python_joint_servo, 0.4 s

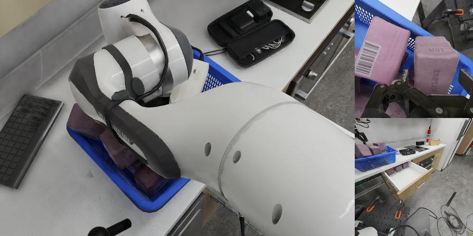R joints 14 12 17 -102 -4 97 -45, 464 262 182, -26 -17 -95, -95 24 22, 81. Camera 146 204 851, 49 5 -87, 3 -100 -4
arm.servo_j([0.247, 0.215, 0.301, -1.775, -0.072, 1.687, -0.778])
arm.gripper.move(0.081)

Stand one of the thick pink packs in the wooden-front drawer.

arm.servo_j([0.247, 0.179, 0.299, -1.865, -0.078, 1.769, -0.751])
